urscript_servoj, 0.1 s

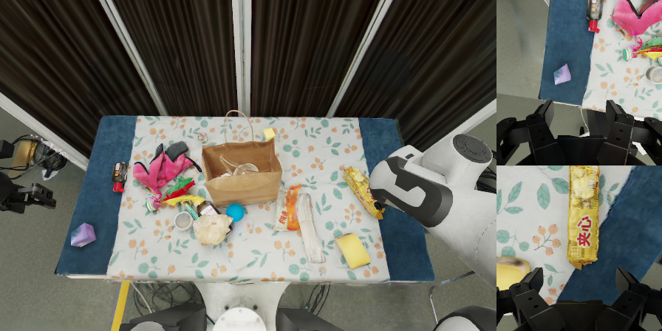R joints -10 5 -13 -142 2 147 -101, 434 -439 128, -1 0 -100, 52 -85 0, 85. L joints 26 -30 6 -145 4 116 -27, 324 457 321, 0 0 -100, 20 -98 -1, 62. Camera 189 -44 900, 40 4 -92, 5 -100 -2
servoj([-0.1685, 0.0810, -0.2346, -2.4839, 0.0293, 2.5603, -1.7630]) # right
rq_move(0) # right
servoj([0.4551, -0.5227, 0.1047, -2.5376, 0.0641, 2.0163, -0.4708]) # left
rq_move(70) # left

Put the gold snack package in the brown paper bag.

servoj([-0.1744, 0.1797, -0.2282, -2.4719, 0.1001, 2.6360, -1.8142]) # right
rq_move(71) # left
